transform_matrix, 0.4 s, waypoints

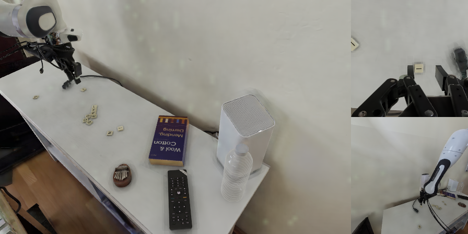R 480 237 69, -2 1 -100, -12 99 1, 36. Camera 181 -616 595, 52 50 -70, 66 -75 -5
matrix: -0.993 -0.117 -0.020 0.480 -0.117 0.993 0.010 0.237 0.018 0.012 -1.000 0.069; gripper: 0.036

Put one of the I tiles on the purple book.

matrix: -0.993 -0.120 0.001 0.493 -0.120 0.993 0.000 0.240 -0.001 0.000 -1.000 0.058
